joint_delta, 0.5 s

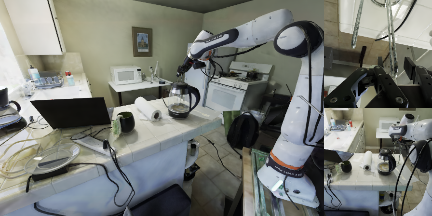R joints -24 7 0 -103 9 144 -16, 673 -291 582, 55 -14 -82, 24 97 -1, 40. Camera 269 674 771, 46 -79 -42, -86 -51 1

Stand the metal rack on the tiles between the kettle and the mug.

R500499500497501501499460
